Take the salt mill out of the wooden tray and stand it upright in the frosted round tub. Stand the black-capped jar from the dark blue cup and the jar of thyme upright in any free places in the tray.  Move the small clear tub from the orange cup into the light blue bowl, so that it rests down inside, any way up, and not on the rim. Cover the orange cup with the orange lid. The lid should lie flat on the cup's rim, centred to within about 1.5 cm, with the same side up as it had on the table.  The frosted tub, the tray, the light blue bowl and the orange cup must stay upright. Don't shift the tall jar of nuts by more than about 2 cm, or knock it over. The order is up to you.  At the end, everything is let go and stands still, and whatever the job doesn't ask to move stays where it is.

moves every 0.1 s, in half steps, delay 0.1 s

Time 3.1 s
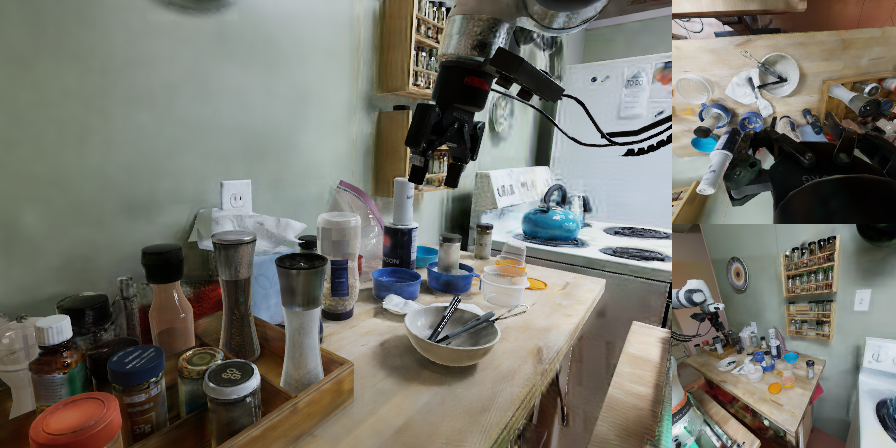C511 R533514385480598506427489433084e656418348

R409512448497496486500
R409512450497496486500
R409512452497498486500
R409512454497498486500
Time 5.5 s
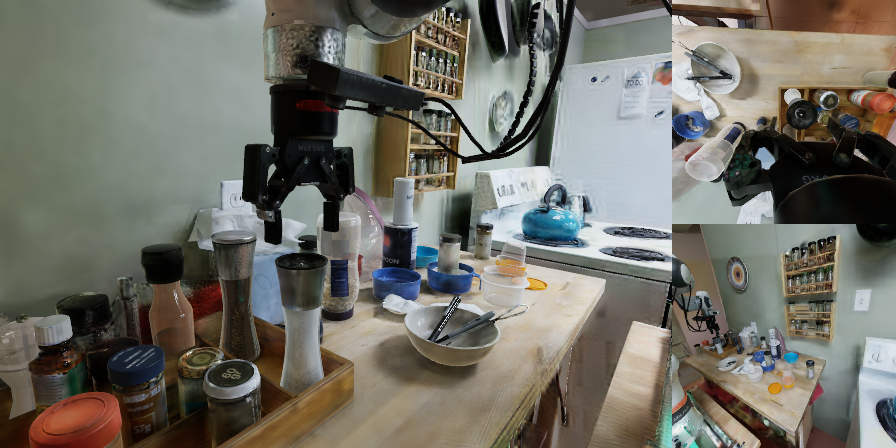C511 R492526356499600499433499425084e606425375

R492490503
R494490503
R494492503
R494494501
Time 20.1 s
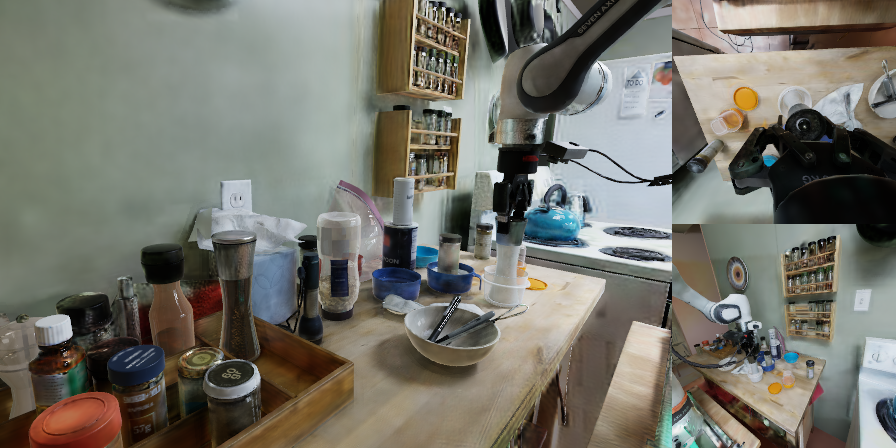C511 R592540440500600501428500431073e653416356

R500502500498502498510
hold
hold
hold
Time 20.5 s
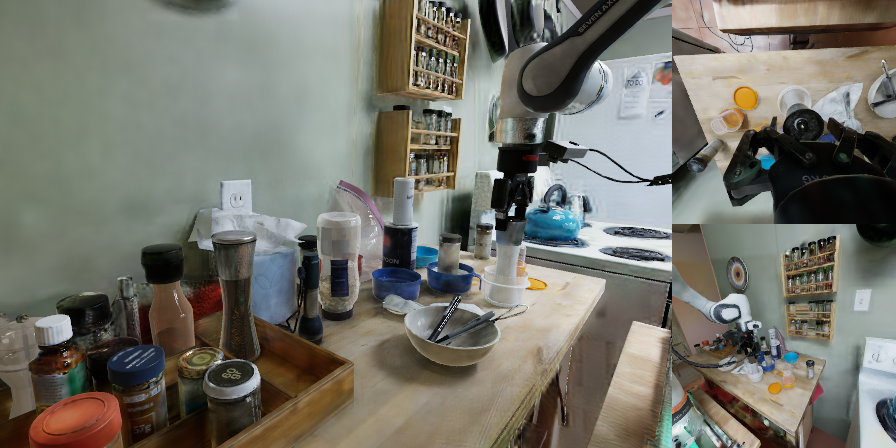C511 R592540440500600501428500431084e653416356

hold
hold
hold
R498504502
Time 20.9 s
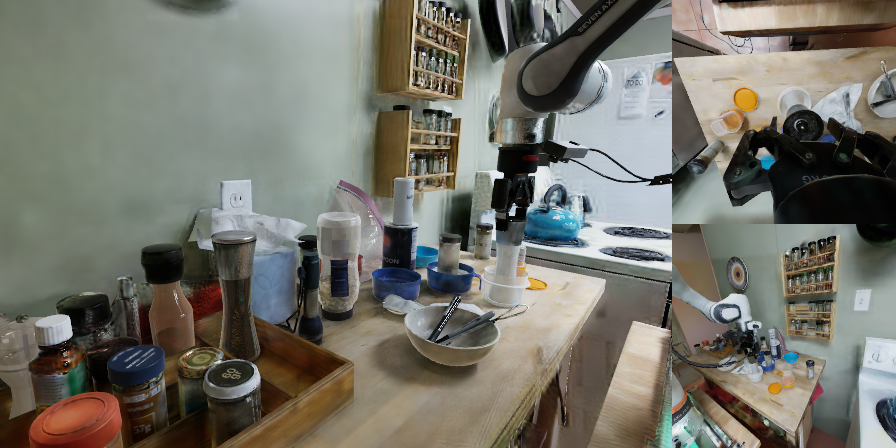C511 R592540440500600500427500431084e653416356

hold
R503456506
R507410509
R521396532505494506500
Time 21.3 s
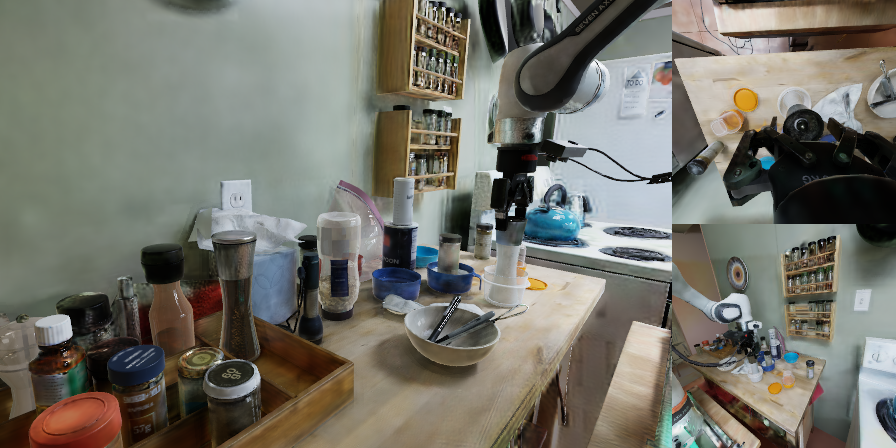C511 R592537440501600498427500431084e653416356

R537400553509486511500
R556438567511480513500
R569472572511478513500
R571500574511476511500
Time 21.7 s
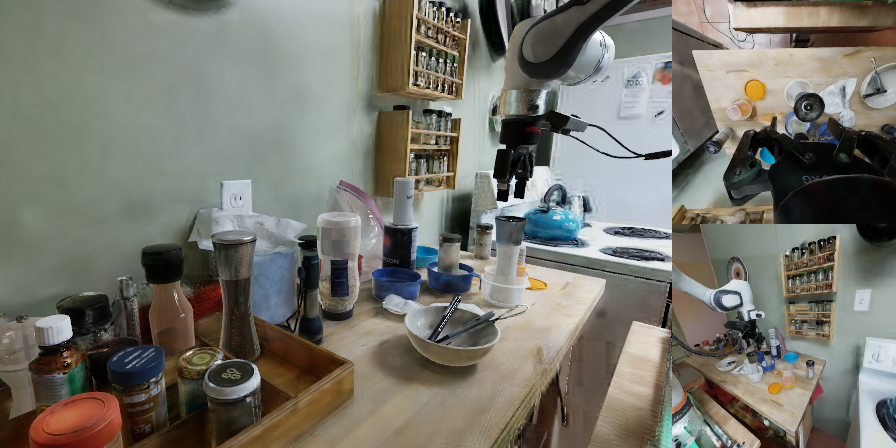C511 R596525448495600501431498428084e657417353

R565514578513474513500
R559526579513474513500
R557534579515474513500
R555544577515474513500
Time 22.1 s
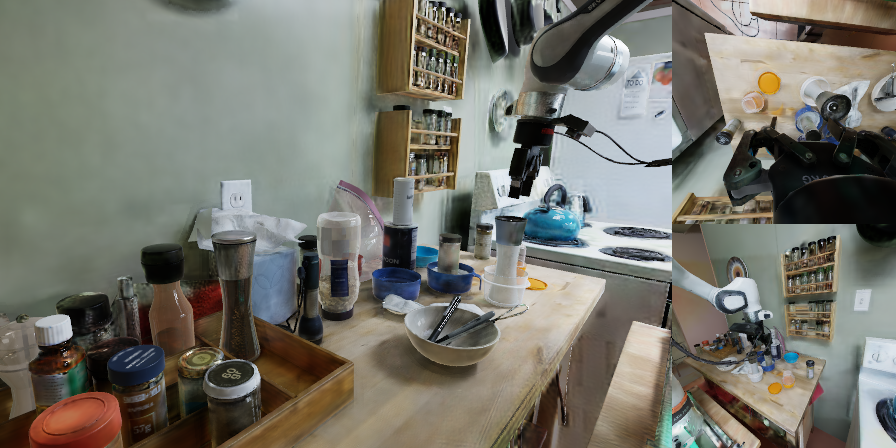C511 R606528461487599505439496421084e658416357

R551550574513472513500
R544558568513472515500
R538562565513472515500
R532568561513474515500
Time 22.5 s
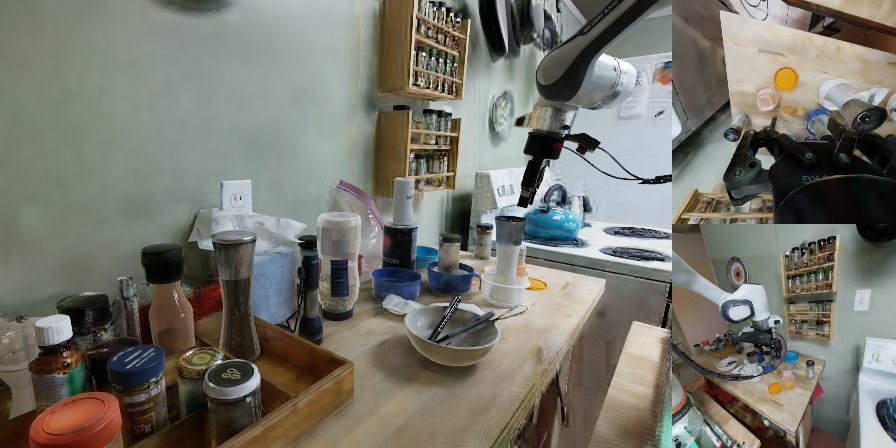C511 R613535470480598508449496414084e656416365

R532572559513474513500
R529570558513476511500
R529562554513480509500
R525552550511482505500
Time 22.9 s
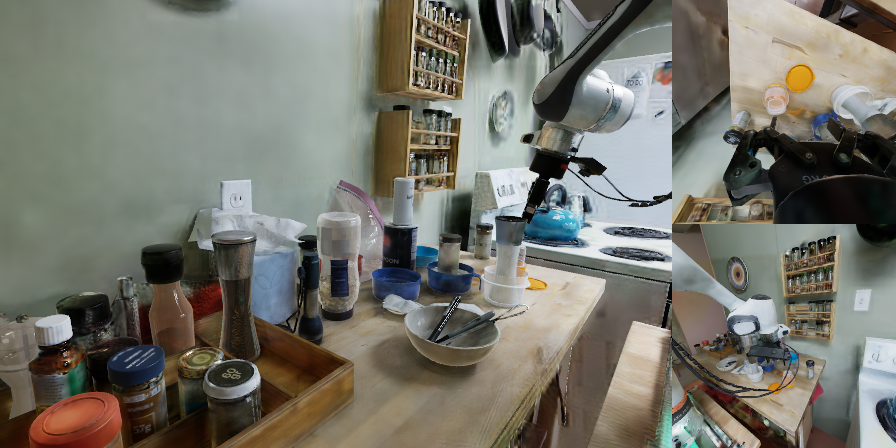C511 R616544476472596509456496410084e653415374

R520536538510488501500
R517528535510488501500
R517522531510488503500
R517520527510488503500
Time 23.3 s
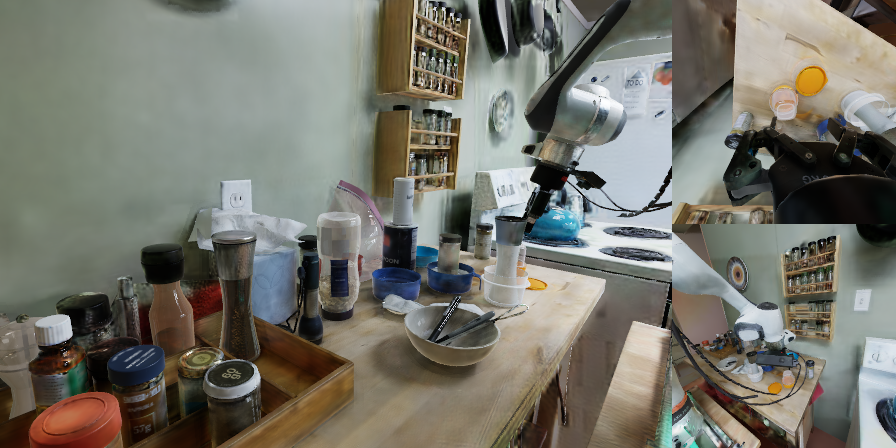C511 R618549480470595509461496408084e648416381

R520518526510490503500
R518516522508490501500
R518516520508492501500
R518516518508492501500
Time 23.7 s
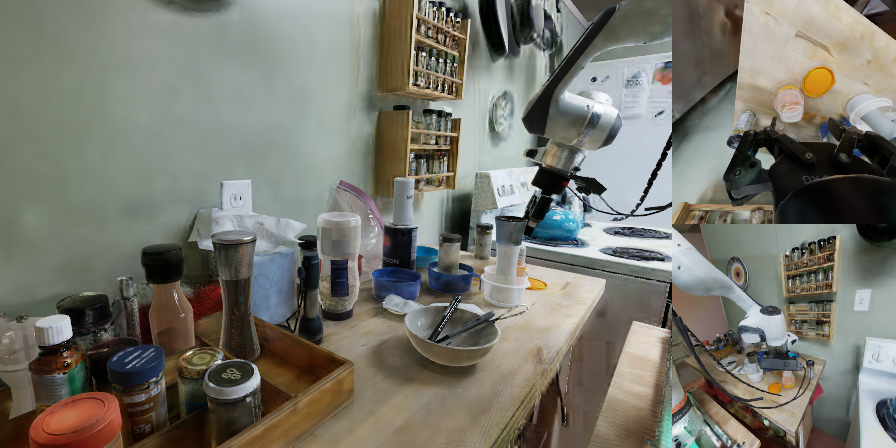C511 R620551482468594510464498407084e644417384

R516516517506492501500
R515512513506492501500
R513506509504494500500
R511504505504494500500
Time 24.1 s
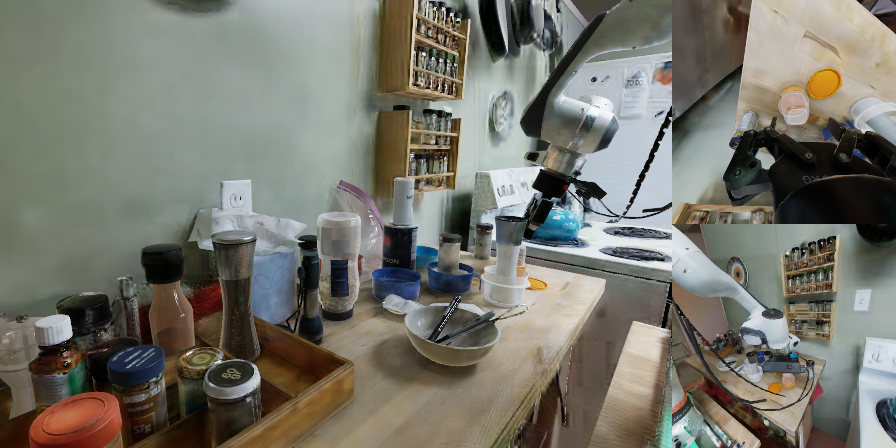C511 R621553484467594511466499406084e642417387

R508500501
R506500499
R506500499
R506500499
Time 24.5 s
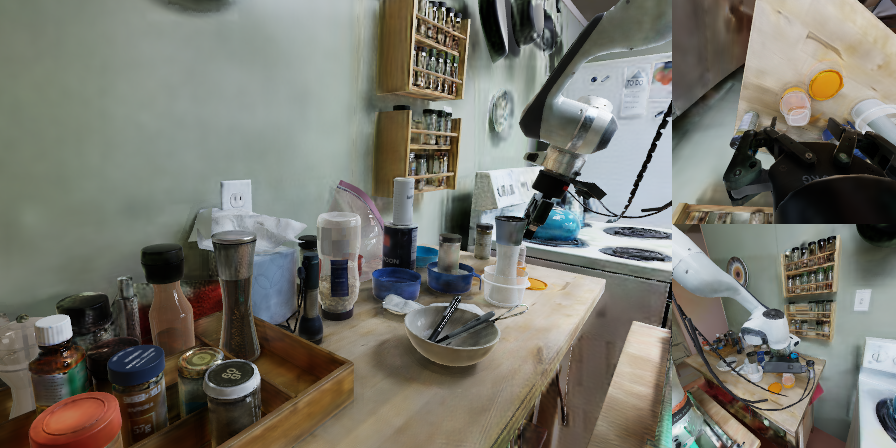C511 R621553485467594511467500406084e641417387

R504500498
hold
hold
hold
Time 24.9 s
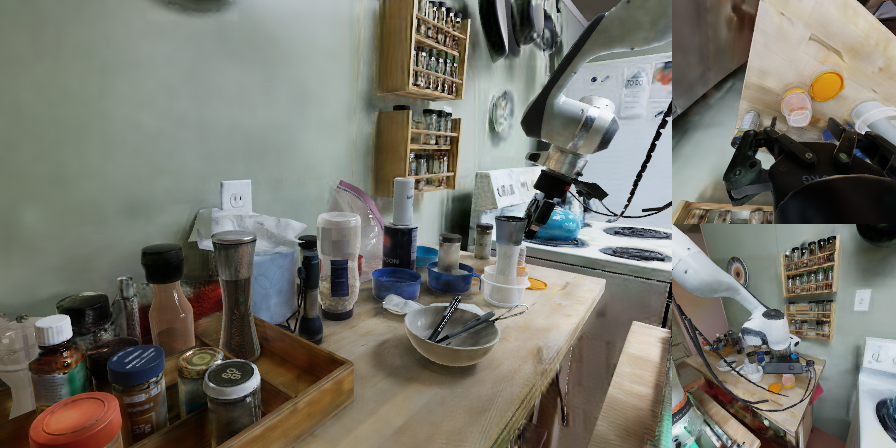C511 R622553485467594512468500405084e641417387

hold
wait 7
R494516503500506502500
R486536505500508502500
R485550507500510500500
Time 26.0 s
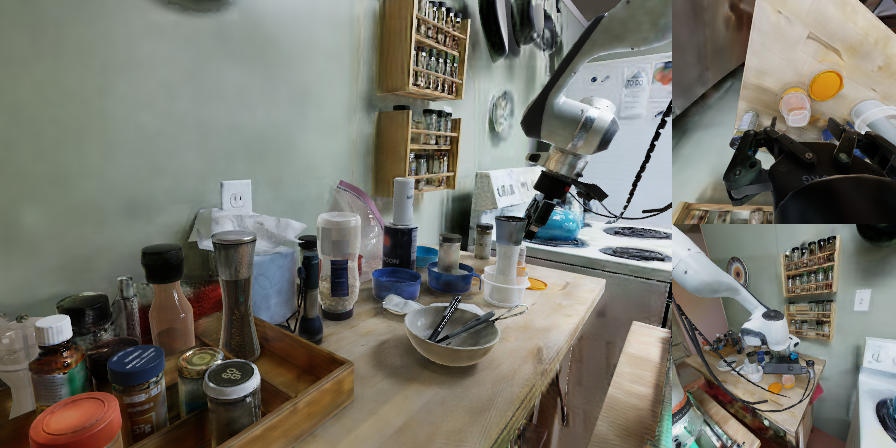C511 R620554484464593512466499406084e640418388

R487560509499508494500
R489560511499506492500
R491552513499504490500
R495536516499502492500
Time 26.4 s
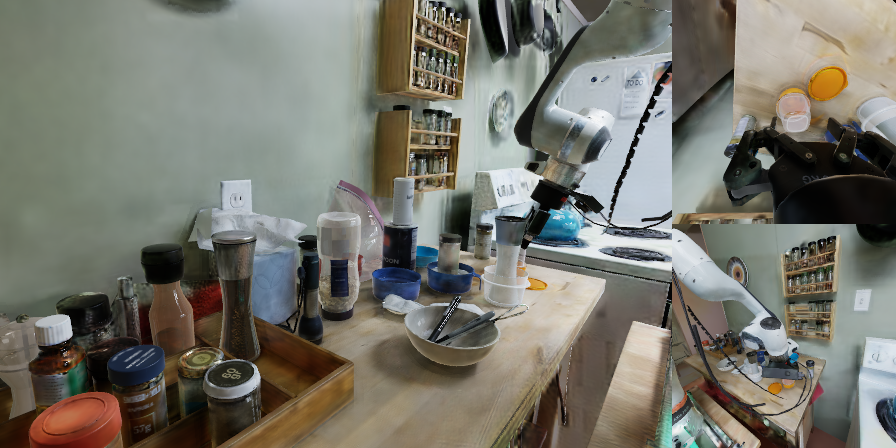C511 R618561483465592514461499408084e635419391

R498522520501502494500
R500512520
R500508520
R500508518
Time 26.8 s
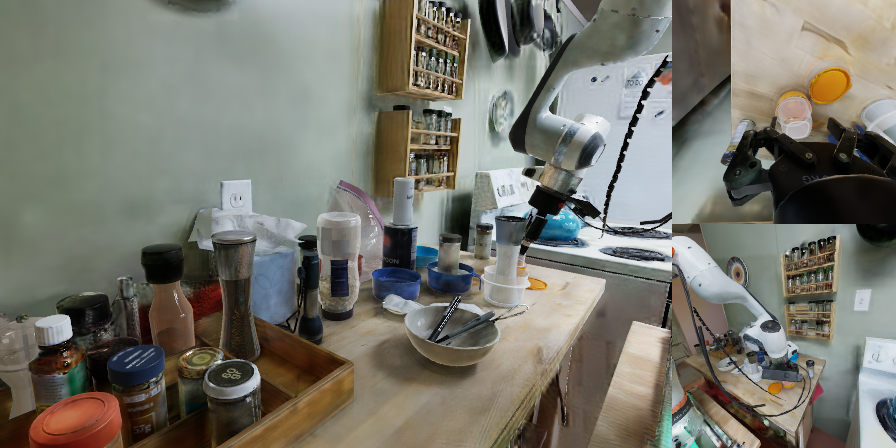C511 R618562484466593514460499408084e632420393

R497508516
R499508514500498496460
R501508510500498496460
R505506506500500498460
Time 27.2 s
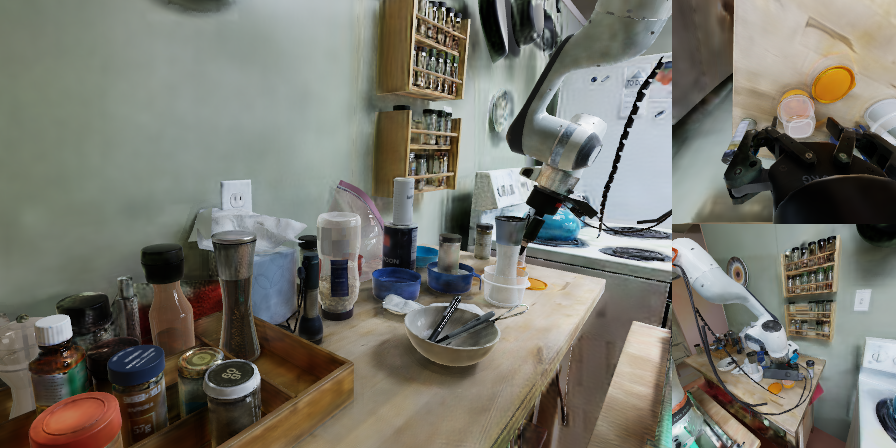C511 R617563485467593514461500408072e631421394

R504502502500500500460
R504498500500500500460
R500496498500500502460
R500496498500500502460
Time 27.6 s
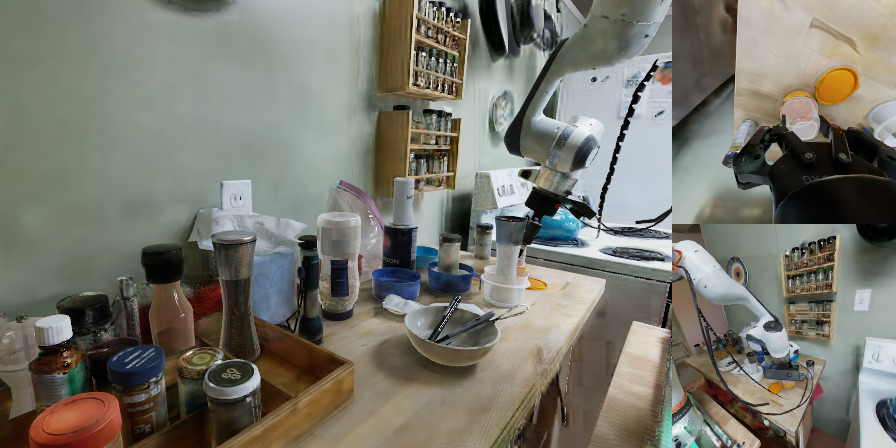C511 R618564486468594514461501408054e630421395

R498496496500500502460
R498496496500500502460
R496496496
R496496496
R496496496
R498496496
R497482492
R499468486
R489450491
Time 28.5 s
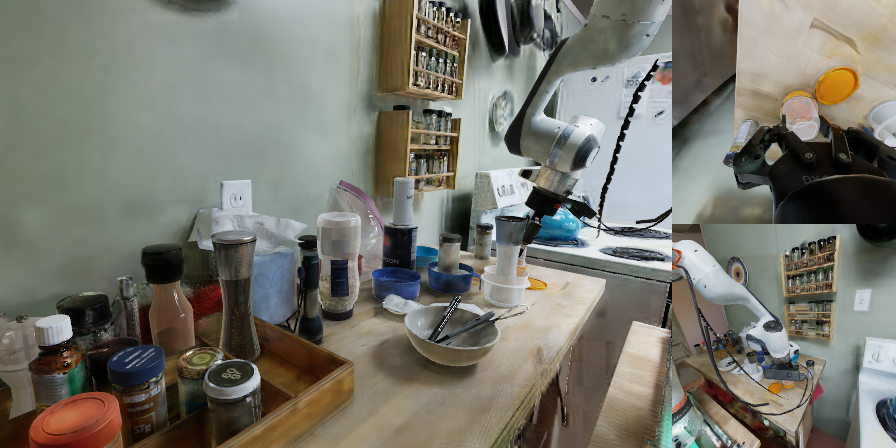C511 R618563486467593515461501408054e631421394

R479436494
R458436506
R439444512
R423454515
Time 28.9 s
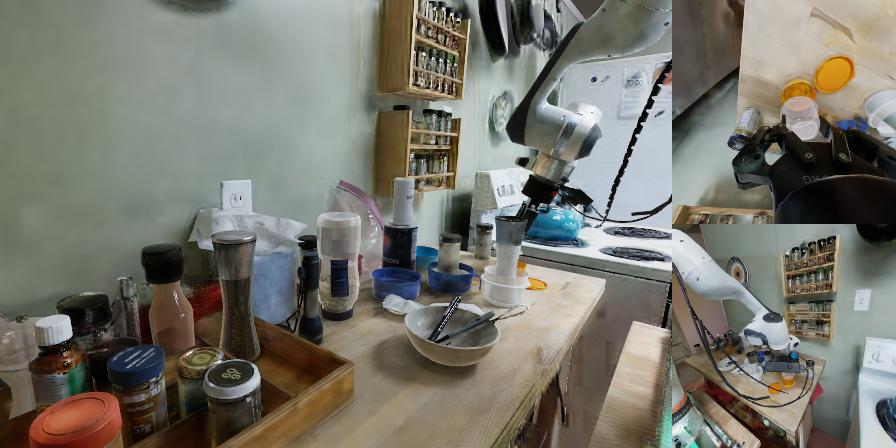C511 R613554488466593515462501407054e636419390

R416462522496504496490
R414466526496504496490
R414468528496504496490
R416468530496504496490
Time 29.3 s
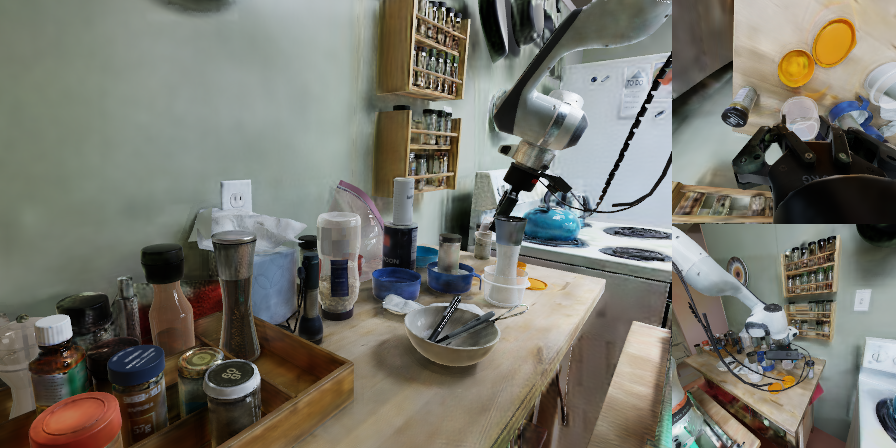C511 R600547491465592516462502408054e636418388

R418472530493504495490
R419474532493504495490
R417478534493504493490
R415488536493504493490
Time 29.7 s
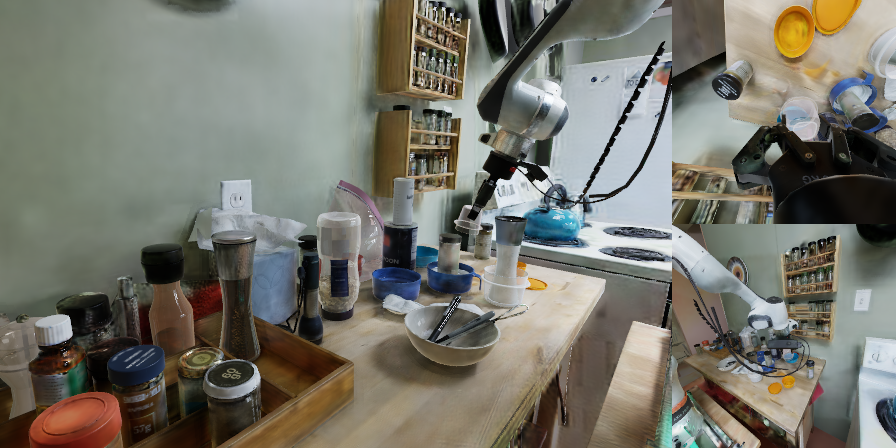C511 R587540495463592516461501408054e633418388

R413500536495504490490
R415522536495506490490
R415542536495506490490
R425560533495506490490
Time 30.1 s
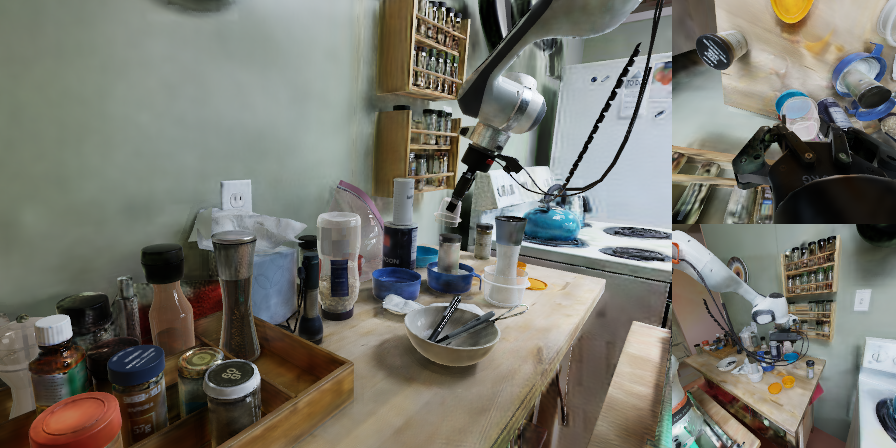C511 R575538498464592516461501408054e627421390

R435568532495506492490
R447568531495506492490
R464552527497504494490
R474546526497504494490
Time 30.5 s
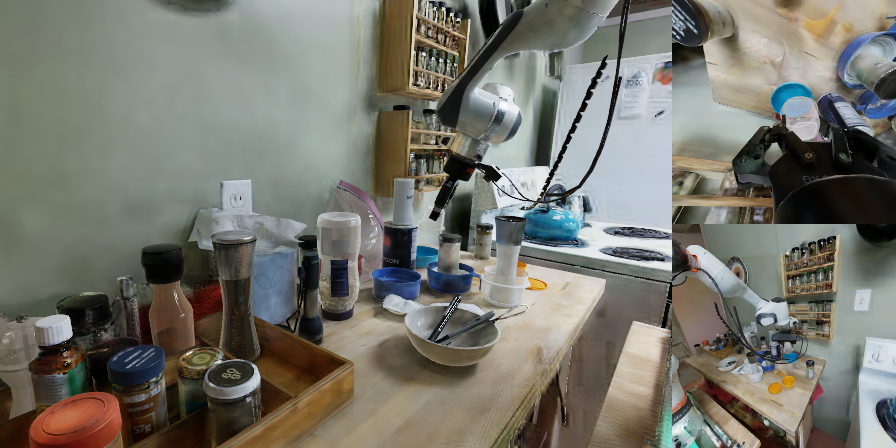C511 R566546501466593515460500408054e618425395

R480540524500504496490
R482538522
R484536520
R484534518
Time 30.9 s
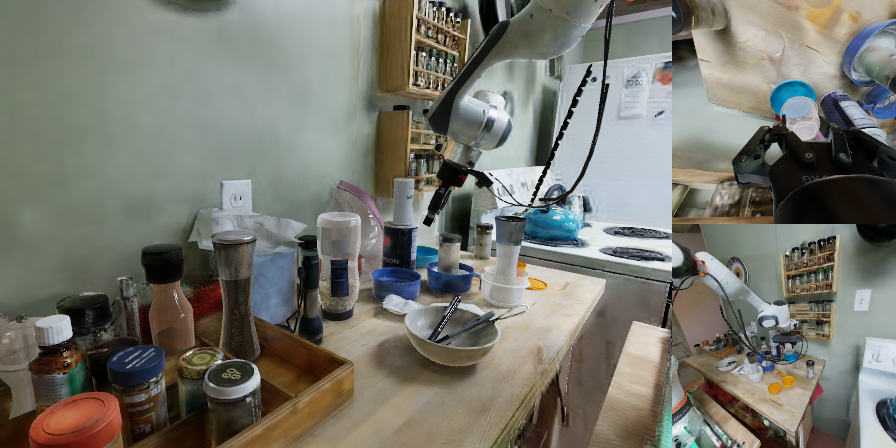C511 R564549502466593515459499409054e615427397

R486534517
R486534517
R486534517
R490530517
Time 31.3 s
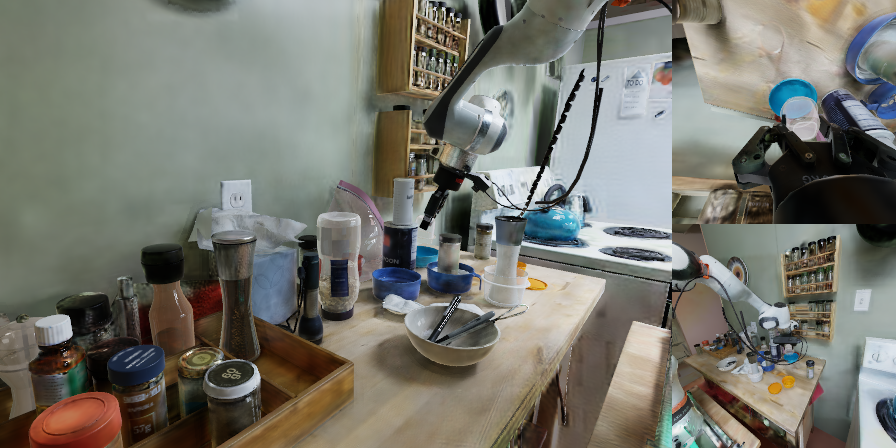C511 R562551502466593515459499409054e613428398

R493524517
R495520514
R497516514
R497516512
